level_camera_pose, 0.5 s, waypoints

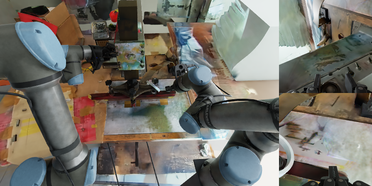R 177 662 561, -15 84 52, 97 1 26, 0. L -141 557 758, 76 41 51, -50 86 6, 42. Camera 764, -1 78 63, 100 1 0
R544666390485584552597501526000 L465639439576541551450586506042

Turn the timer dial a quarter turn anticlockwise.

L461638439575541552449586505042
